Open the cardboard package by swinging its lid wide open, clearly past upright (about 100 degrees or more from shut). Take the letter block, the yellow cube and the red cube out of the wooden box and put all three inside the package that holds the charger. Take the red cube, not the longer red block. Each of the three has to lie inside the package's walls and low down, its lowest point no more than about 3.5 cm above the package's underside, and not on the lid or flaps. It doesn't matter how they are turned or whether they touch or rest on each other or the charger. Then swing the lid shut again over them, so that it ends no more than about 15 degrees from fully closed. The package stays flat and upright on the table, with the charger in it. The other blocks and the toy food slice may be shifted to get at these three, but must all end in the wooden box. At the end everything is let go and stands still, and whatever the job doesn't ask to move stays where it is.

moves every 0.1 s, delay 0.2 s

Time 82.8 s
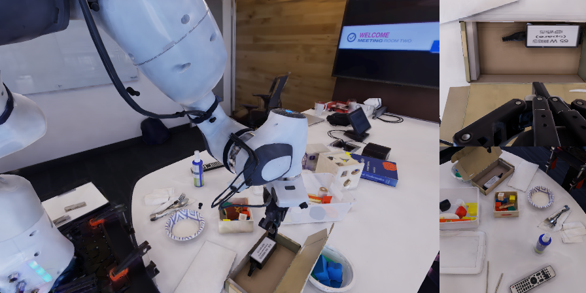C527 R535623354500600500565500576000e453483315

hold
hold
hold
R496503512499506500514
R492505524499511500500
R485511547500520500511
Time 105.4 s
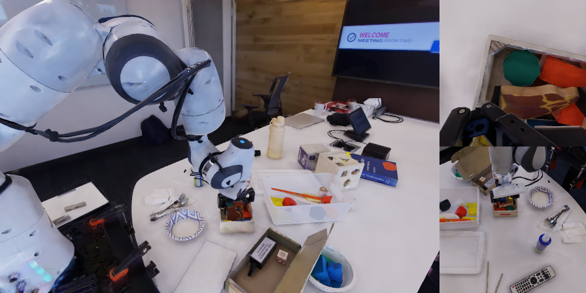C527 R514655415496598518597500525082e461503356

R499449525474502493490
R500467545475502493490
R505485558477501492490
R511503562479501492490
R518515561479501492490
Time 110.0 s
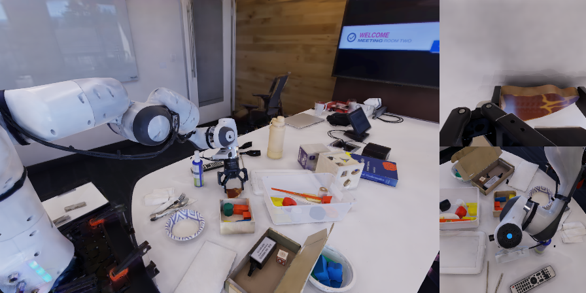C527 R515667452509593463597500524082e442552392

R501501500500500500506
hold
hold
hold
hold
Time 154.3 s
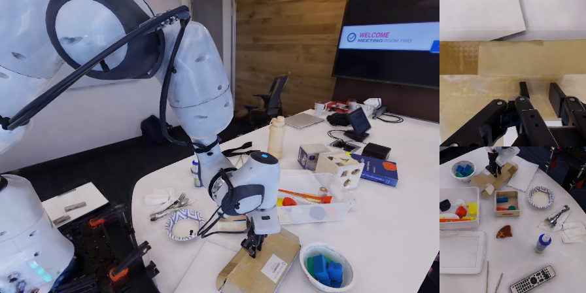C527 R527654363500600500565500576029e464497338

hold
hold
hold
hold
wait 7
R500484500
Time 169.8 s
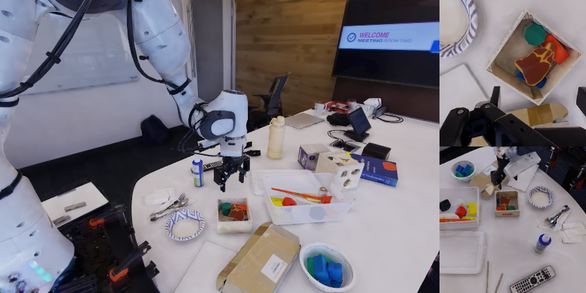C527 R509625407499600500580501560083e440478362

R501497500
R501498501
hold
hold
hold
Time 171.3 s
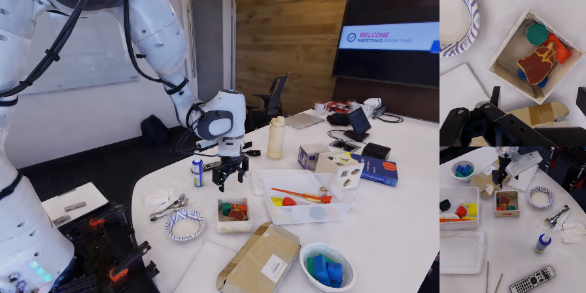C527 R509624407500600500580500560083e439477362

hold
hold
hold
hold
hold
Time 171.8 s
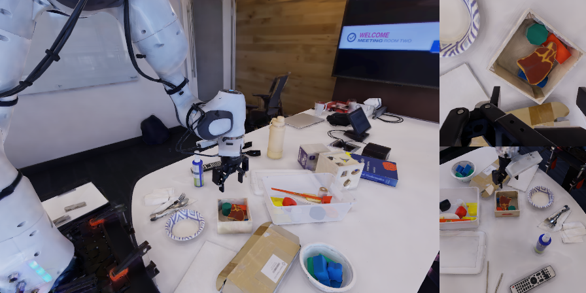C527 R509624407500600500580500560083e439477362

done
